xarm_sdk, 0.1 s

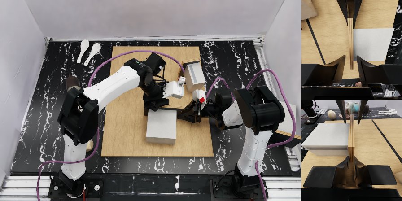R 300 -97 32, 7 99 -13, 100 -7 0, 13. L 308 4 102, -4 -48 -88, -100 8 0, 41. Camera -185 28 953, 51 0 -86, 0 -100 0
right.set_servo_cartesian([300.0, -96.9, 31.9, -179.6, -82.8, 85.5])
right.set_gripper_position(122)
left.set_servo_cartesian([307.8, 4.3, 102.1, 179.8, -28.6, -94.6])
left.set_gripper_position(383)

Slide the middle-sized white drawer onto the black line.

right.set_servo_cartesian([299.8, -96.9, 31.8, -179.6, -82.8, 85.5])
right.set_gripper_position(0)
left.set_servo_cartesian([306.8, 5.6, 91.6, 179.6, -27.8, -93.9])
left.set_gripper_position(375)
